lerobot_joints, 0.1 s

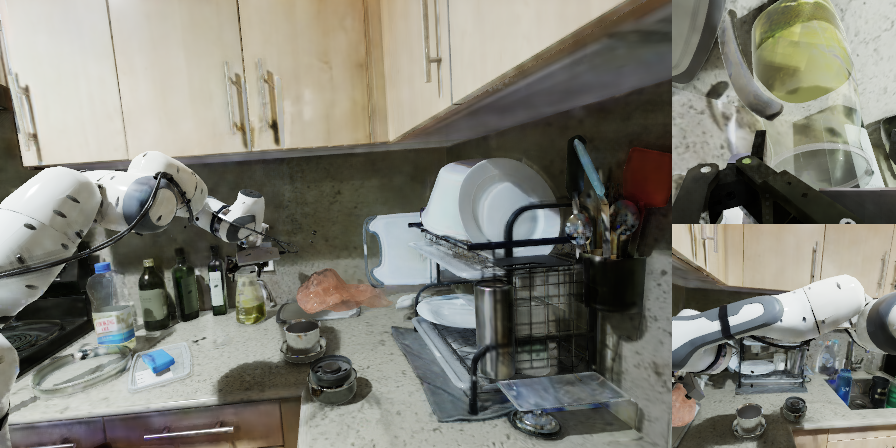R joints 20 43 14 -74 18 134 -58, 686 463 159, 11 48 -87, -97 26 2, 88. Camera 80 -650 467, 69 72 -11, 71 -70 -7
{"j1.pos": 19.7, "j2.pos": 43.1, "j3.pos": 13.6, "j4.pos": -74.4, "j5.pos": 18.0, "j6.pos": 134.2, "j7.pos": -58.1, "grip.pos": 100}

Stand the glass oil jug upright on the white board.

{"j1.pos": 20.5, "j2.pos": 45.5, "j3.pos": 13.3, "j4.pos": -71.4, "j5.pos": 17.5, "j6.pos": 134.9, "j7.pos": -57.8, "grip.pos": 100}
